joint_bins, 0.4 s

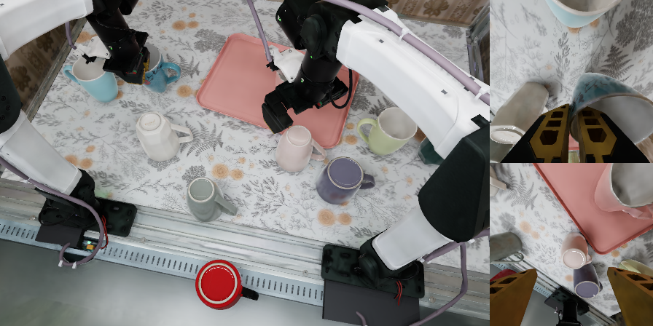R joints 37 94 85 -75 -2 -6, 241 -100 167, 5 9 -99, 71 -71 -3, 92. L joints -11 94 73 -65 2 -98, 302 257 116, 7 -5 -100, 100 1 7, 6. Camera -119 -67 701, 40 8 -91, 20 -98 0

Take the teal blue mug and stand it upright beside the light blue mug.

129 128 121 135 129 127 255 129 129 120 137 128 129 0
